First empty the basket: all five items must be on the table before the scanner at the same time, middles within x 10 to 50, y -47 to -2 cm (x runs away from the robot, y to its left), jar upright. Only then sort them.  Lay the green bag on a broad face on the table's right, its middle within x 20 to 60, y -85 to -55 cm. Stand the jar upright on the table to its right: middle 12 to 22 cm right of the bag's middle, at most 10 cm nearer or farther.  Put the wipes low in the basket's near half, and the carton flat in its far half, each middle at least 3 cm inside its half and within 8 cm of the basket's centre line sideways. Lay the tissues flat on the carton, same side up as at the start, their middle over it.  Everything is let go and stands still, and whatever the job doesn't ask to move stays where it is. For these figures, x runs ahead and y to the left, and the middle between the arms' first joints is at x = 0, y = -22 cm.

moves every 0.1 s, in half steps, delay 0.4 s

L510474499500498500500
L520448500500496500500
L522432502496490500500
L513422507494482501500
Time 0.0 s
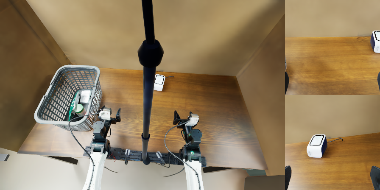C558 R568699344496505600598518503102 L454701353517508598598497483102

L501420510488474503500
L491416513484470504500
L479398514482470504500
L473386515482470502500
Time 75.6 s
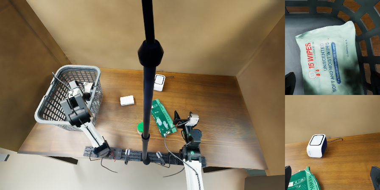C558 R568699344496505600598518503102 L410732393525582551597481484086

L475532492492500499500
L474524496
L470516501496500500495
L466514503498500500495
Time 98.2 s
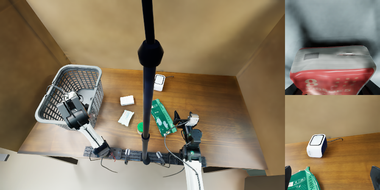C558 R568699344496505600598518503102 L410739352525597493547495588051

R498488502498496502500 L482440518507500505500
R498476502496492502500 L482426518509500507500
R494476505490486505500 L481414512509500507500
R489472507490482505500 L479404512511498509500
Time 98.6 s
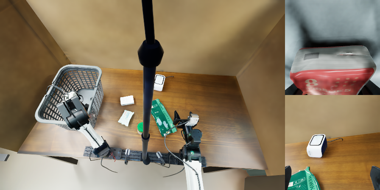C558 R568699344496505600598518503102 L410739352525596492547495588050

R483488508486478505500 L471392513515498511500
R479496508484478505500 L469388511515500513500
R480492506490482505500 L473412511515500513500
R482490506492482503500 L473414513517502514500
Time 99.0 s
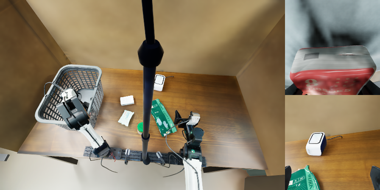C558 R569698344495510599598519503102 L410731352527596490548496588050

R489490507492482503500 L473406509517504514500
R489490507492484501500 L471404511520504516500
R487492507492484501500 L471398515526506520500
R487490507492484501500 L477392512528506521500
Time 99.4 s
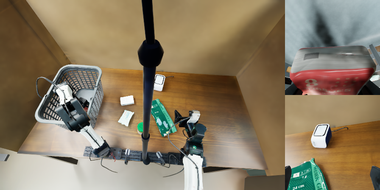C558 R568700346487519597597524508102 L407718353525597493548494588050

R491492509492484503500 L479388512530508523500
R491492509492484503495 L487384513533510525500
R491494509492482503495 L495382515535510525500
R489492507494482501500 L501388514535510525500
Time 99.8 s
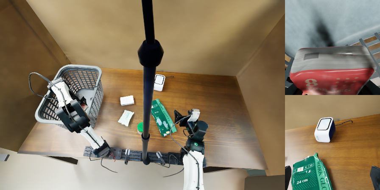C558 R567701347481526595595528512102 L404707355521598499550490586050

R489492509494482501500 L511388515537512525500
R489492509492482501500 L521388514536514523500
R493492509494484503500 L527392513534514521500
R493492509494484503493 L542396514532516521500
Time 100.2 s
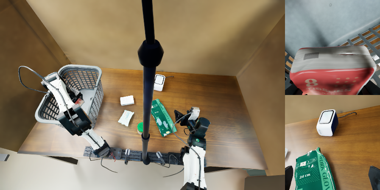C558 R567703348475532591593532515098 L402693357511599512555484582050

R491492509494484503493 L553402511530516519500
R491490511494484501500 L561406508528516519500
R493492513494482503494 L570420501524514516500
R493496515492480503494 L580436496517512514500
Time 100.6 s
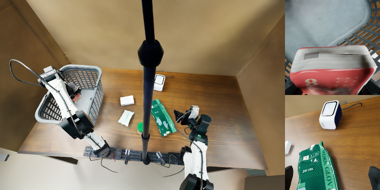C558 R567706349468538587591536518096 L403679360502596527561478576050

R493498515490480505500 L584446494513510513500
R491498513490478505495 L583464490507508511500
R493496515492478505495 L581478486503506510500
R494496517492478505500 L581488482501506508500
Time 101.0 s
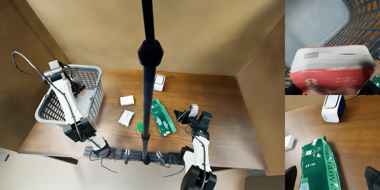C558 R566708350461544581589541520087 L414669363500593537572475565050

R494496517492478505494 L574508479495506507500
R494498517493478507494 L570522479491506507500
R494498517495478507500 L567530482489504507500
R494500517495478507494 L561536484489504507500
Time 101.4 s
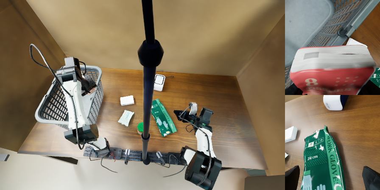C558 R565712351452552571585549521081 L430665364500592539579476556050

R494500517495480507494 L557538487491504507500
R496498518495480507500 L555542489491506507500
R494500519495480509494 L553544489488506505500
R494502519495478509494 L553548491486506505500
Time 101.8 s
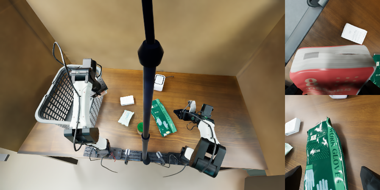C558 R565715353444556561580556523074 L444671362502595531585482550050

R494502519493478509500 L554554495484508504500
R494502519495480509494 L554562497484508504500
R496502520497480510494 L554564495482508504500
R492506519495480511500 L558562493482510504500
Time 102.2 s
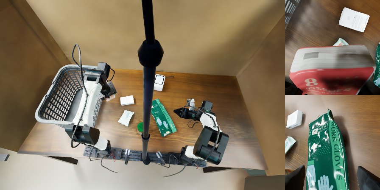C558 R564717354437559550575562522066 L455680360503597523589487544050

R492506519495480511494 L560560494482510502500
R490506519495480511494 L560562492482510500500
R488506519495478513500 L560560492482510500500
R486510519493478513500 L564560492484510500500
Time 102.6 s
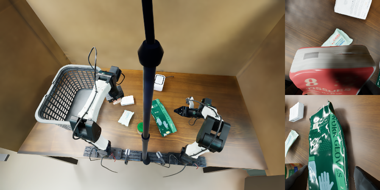C558 R565720356430560539570568522059 L464690360503599512592493538050

R488510519493478513500 L566560496484512498500
R488510519495480513500 L564558494484510498500
R488512521495480513500 L562560494484510498500
R488514519493480513500 L564560494484510498500
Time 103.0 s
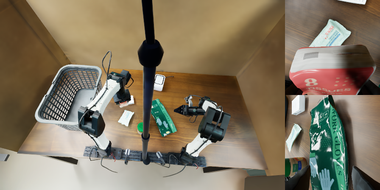C558 R564723357424559526564574519054 L474701360502600502595498530050

R488514519493480513500 L564560494484510498500
R488516517493482511500 L560564494484510498500
R488518517493482511500 L558562496486510497500
R487518515493482511500 L556560497488510497500
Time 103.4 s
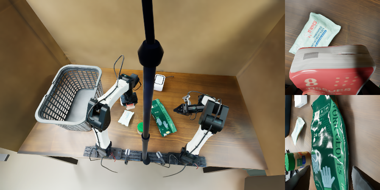C558 R564726359418556513557580517054 L484711360502600492597499523050

R487522511491482511500 L548562497490508497500
R489522509491482511500 L540560500494506497500
R489522507493484509500 L530552499496504496500
R490520505497486506500 L522546494496504498500
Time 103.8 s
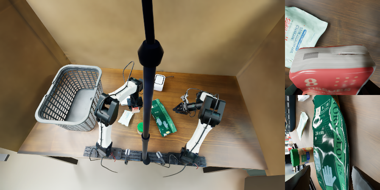C558 R563728361414551502551585513054 L492724358501598481599503516050

R492514503498488504500 L513530491496504498500
R490514501498490504500 L507528487
R490516499496492504500 L505528489
R488516497496492504500 L503528490
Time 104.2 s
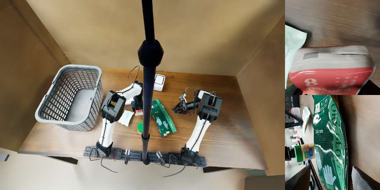C558 R562731362411545493545589509054 L498735358502597477599502514050

R490514497496492504500 L501526490
R490512497496492504500 L501524490
R490512499496492504500 L503522492
R490514499496492504500 L503522492
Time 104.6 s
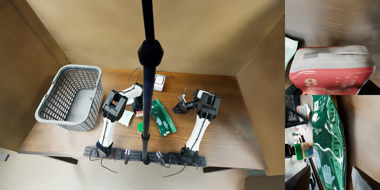C558 R562732362411544489543590509054 L498739358502597477599501513050

R490514497496494504500 L503522492
R490512497498494502500 L501516490496502502524
R492508499 L501510490496502502524
R492506499 L503506492498502502513
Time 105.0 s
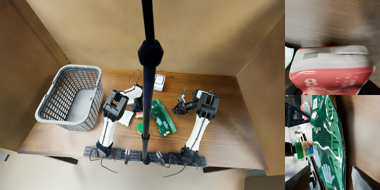C558 R561734362410542486541591507054 L498743358502597476599501513050

R492506499 L503504494
R492506499 L503504494
R494506499 L501504494
R496504500 L502504496
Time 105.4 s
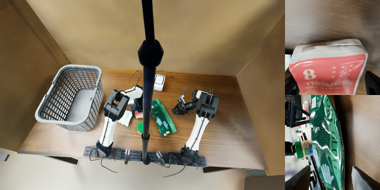C558 R561734362410541485541591506054 L498745358502597476599501513073

L500502496
hold
hold
hold
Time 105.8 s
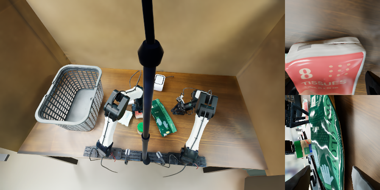C558 R560735361410541483540591506054 L499745357502597475599502512073

hold
L505480510502500498500
L510460517506500495500
L510444517506500495500
L512430519508500495500
L493424515516506495509
L477420512525512492509
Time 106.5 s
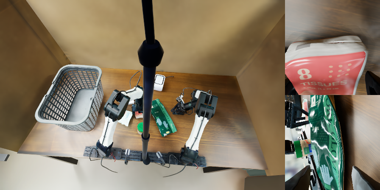C558 R560735361410541483540591507054 L498745356501597474599502512073

L454422506537522490512
L434438502546528494508
L422452503548532495511
L414458506548532499507
